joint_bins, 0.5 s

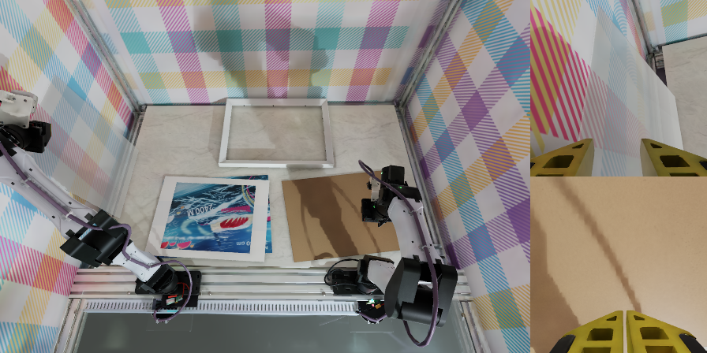R joints -10 62 40 -55 -2 -6, 194 -337 81, 21 -1 -98, -8 -100 -1, 0. L joints 54 91 119 -66 31 47, 301 566 419, 81 24 -53, 3 -93 -37, 30. Camera -167 -23 960, 50 3 -86, 0 -100 -3

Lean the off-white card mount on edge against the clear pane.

205 133 130 131 135 160 0 118 97 97 128 128 129 95
